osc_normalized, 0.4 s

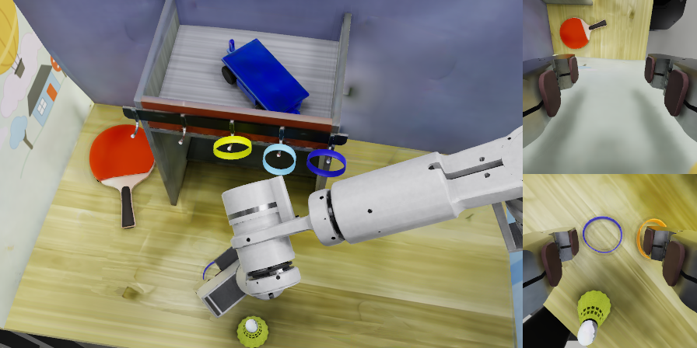R 371 65 46, 29 23 -93, 72 -70 5, 101. L 427 433 514, -1 -3 -100, -100 0 1, 102. Camera 61 -51 1092, 45 7 -89, 15 -99 0

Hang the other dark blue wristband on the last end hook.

[0.053, -0.030, -0.007, -0.166, 0.060, 0.190, -1.00, 0.000, 0.000, 0.000, 0.000, 0.000, 0.000, -1.00]
